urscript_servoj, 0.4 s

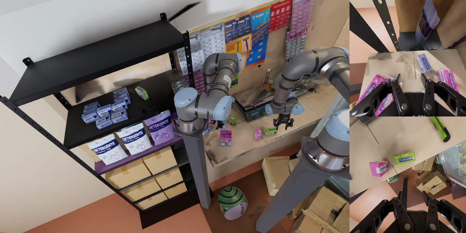R joints -68 -178 -83 -24 91 4, 521 -225 184, -25 -7 -97, 31 -95 -1, 64. L joints -86 -184 -89 -15 111 -131, 424 296 155, -31 34 -89, 75 66 -1, 63. Camera -548 -9 1428, 56 41 -72, 42 -89 -19
servoj([-1.1788, -3.1075, -1.4551, -0.4111, 1.5947, 0.0723]) # right
rq_move(70) # right
servoj([-1.5062, -3.2046, -1.5599, -0.2637, 1.9355, -2.2946]) # left
rq_move(70) # left

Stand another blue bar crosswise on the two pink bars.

rq_move(69) # right
servoj([-1.3699, -3.4017, -1.0244, -0.8514, 2.0033, -2.5578]) # left
